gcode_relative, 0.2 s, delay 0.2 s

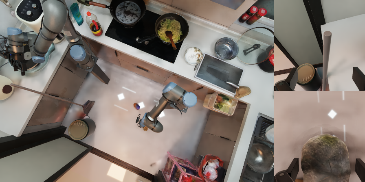R -360 -283 40, 1 0 -100, 99 -10 1, 88. L -335 787 1072, -84 -7 -54, 6 97 -23, 87. Camera -243 -147 2030, 14 6 -99, 40 -92 0

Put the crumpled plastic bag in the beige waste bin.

T1 G91 G1 X0.0 Y0.0 Z0.0 A0.0 B0.0 C0.0 S47.6
T2 G91 G1 X0.0 Y0.0 Z0.0 A0.0 B0.0 C0.0 S87.6
